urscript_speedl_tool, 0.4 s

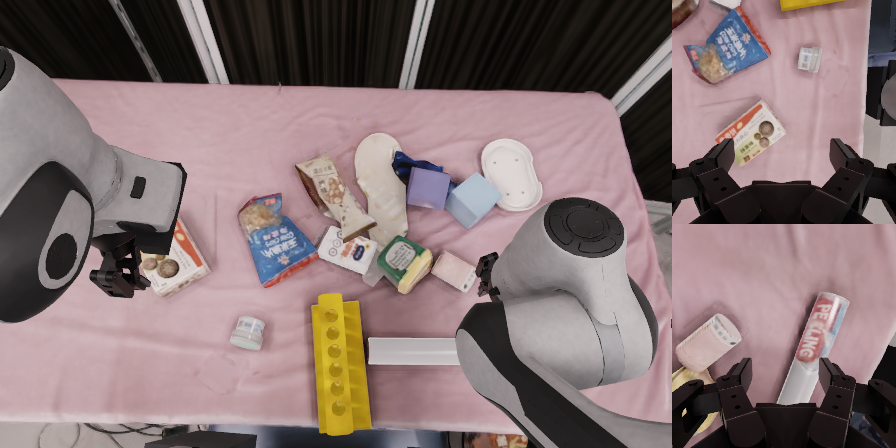R 260 711 130, 8 99 -6, 34 -8 -94, 60. L -237 548 180, -1 100 -1, -8 -1 -100, 85. Camera 845, 1 93 36, 100 -1 0

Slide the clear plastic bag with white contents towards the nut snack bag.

speedl(in_tool([-0.087, -0.109, -0.013, 0.06, 0.01, -0.45]), a=5) # right
rq_move(119) # right
speedl(in_tool([0.000, 0.000, 0.000, 0.00, 0.00, 0.00]), a=5) # left
rq_move(0) # left
